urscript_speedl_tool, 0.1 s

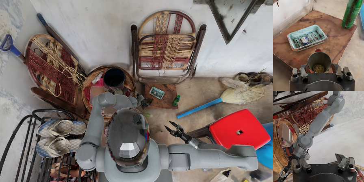R 213 1202 345, -79 -12 61, 28 -94 18, 77. L 100 1478 643, 52 77 36, 55 2 -83, 62. Camera 1608, -1 89 46, 100 1 0

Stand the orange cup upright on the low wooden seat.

speedl(in_tool([0.000, 0.000, 0.000, 0.00, 0.00, 0.00]), a=5) # right
rq_move(50) # right
speedl(in_tool([0.022, -0.012, -0.023, 0.00, 0.01, -0.04]), a=5) # left
rq_move(198) # left
